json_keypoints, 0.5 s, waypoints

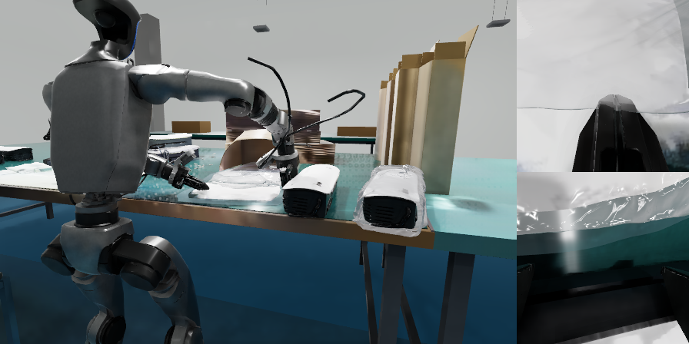R 262 -398 32, 23 -11 -97, 97 -1 23, 82. L 182 -156 25, 34 -85 -41, -93 -38 1, 0. Camera -564 -562 222, 94 30 -18, 31 -95 1
{"right": {"points": [234.5, -384.1, 147.8, 212.7, -397.4, 20.0, 311.6, -398.0, 43.6]}, "left": {"points": [141.4, -54.3, 73.8, 172.8, -159.8, 24.9, 191.3, -152.3, 24.6]}}

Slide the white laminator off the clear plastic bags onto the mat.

{"right": {"points": [228.9, -401.1, 149.7, 207.0, -419.7, 22.6, 305.9, -422.7, 46.7]}, "left": {"points": [141.1, -53.4, 71.8, 172.2, -157.9, 20.9, 190.8, -150.4, 20.7]}}
